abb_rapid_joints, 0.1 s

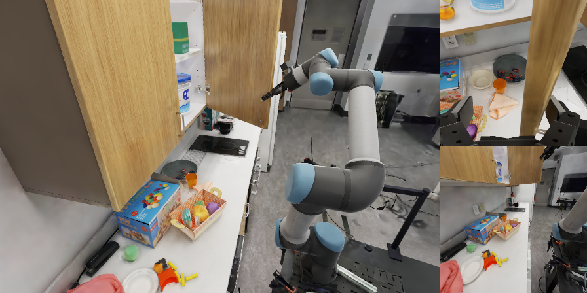R joints -272 -111 76 -75 -41 -64, 312 -326 865, 74 -25 -62, -31 -95 0, 70. Camera 282 697 1168, 21 -84 -49, -97 -24 0
MoveAbsJ [-271.7,-111.4,76.3,-74.9,-41.1,-64.2], vmax, fine, tool0;
g_MoveTo 70.4;

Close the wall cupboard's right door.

MoveAbsJ [-270.2,-112.2,76.8,-74.7,-41.2,-64.0], vmax, fine, tool0;
